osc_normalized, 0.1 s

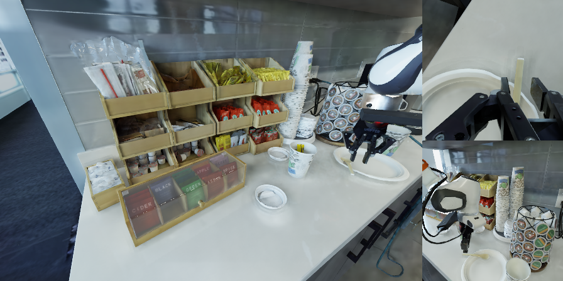R 363 -223 77, -7 15 -99, 94 33 -2, 32. Camera 378 476 418, 63 -62 -47, -71 -71 -2

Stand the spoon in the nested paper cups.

[-0.001, 0.002, -0.001, 0.000, 0.000, 0.000, 0.28]
